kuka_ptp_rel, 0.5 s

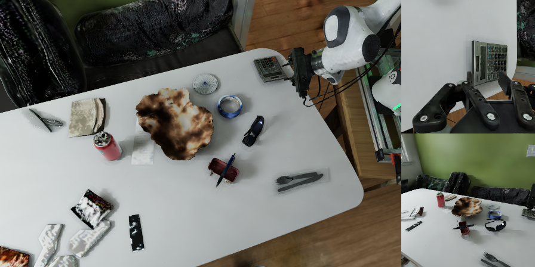R joints -42 8 36 -158 -116 151 -96, 389 -71 87, 39 -42 -82, 23 -82 53, 50. Camera 674 623 881, 3 -46 -89, -100 -7 0

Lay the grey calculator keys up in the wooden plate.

PTP_REL {A1 -0.84, A2 7.02, A3 -1.14, A4 3.27, A5 -5.01, A6 -3.66, A7 1.31}
GRIP(49.8)
